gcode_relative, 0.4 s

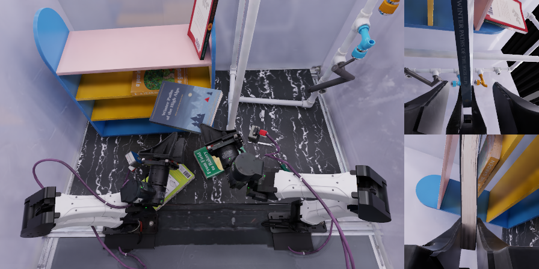R 213 21 335, 95 29 9, 17 -28 -94, 16. L 188 111 312, 97 -14 21, -17 28 95, 57. Camera -181 18 963, 51 2 -86, 0 -100 -3

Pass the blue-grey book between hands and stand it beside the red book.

T1 G91 G1 X0.4 Y0.1 Z-1.1 A-0.2 B0.2 C0.1 S0.0
T2 G91 G1 X1.8 Y-1.0 Z-0.3 A-0.4 B-0.2 C0.0 S57.8
